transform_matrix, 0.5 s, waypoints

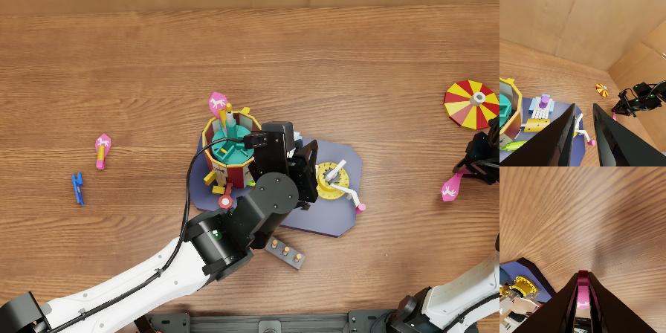R 298 -399 69, 7 28 -96, -54 -80 -27, 13. L 287 -60 243, 80 -51 -32, -30 -80 52, 25. Camera 30 36 886, 33 -1 -94, -2 -100 0
right matrix: 0.841 -0.537 0.067 0.298 -0.533 -0.799 0.278 -0.399 -0.096 -0.269 -0.958 0.069; gripper: 0.013
left matrix: 0.519 -0.296 0.802 0.287 0.326 -0.798 -0.506 -0.060 0.790 0.524 -0.317 0.243; gripper: 0.025

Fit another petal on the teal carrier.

right matrix: 0.714 -0.682 0.156 0.315 -0.681 -0.627 0.378 -0.357 -0.160 -0.376 -0.913 0.092; gripper: 0.000
left matrix: 0.488 -0.227 0.843 0.274 0.500 -0.719 -0.483 -0.106 0.716 0.657 -0.237 0.226; gripper: 0.026
